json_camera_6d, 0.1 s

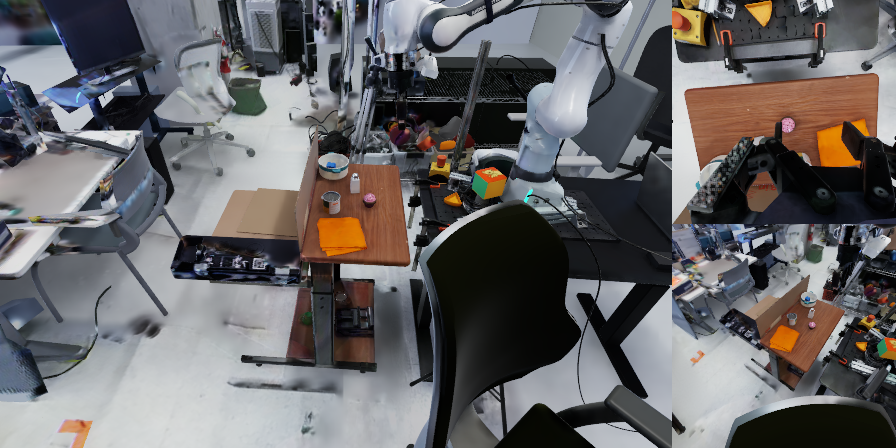R 205 -313 1158, 12 79 61, -14 62 -77, 64. Camera 827, 0 -78 -63
{"arm": {"position": [0.205, -0.313, 1.158], "rotation": [0.982, -0.008, -0.187, -0.142, 0.618, -0.773], "gripper": 0.064}}

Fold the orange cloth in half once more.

{"arm": {"position": [0.186, -0.279, 1.150], "rotation": [0.987, -0.011, -0.160, -0.120, 0.609, -0.784], "gripper": 0.064}}
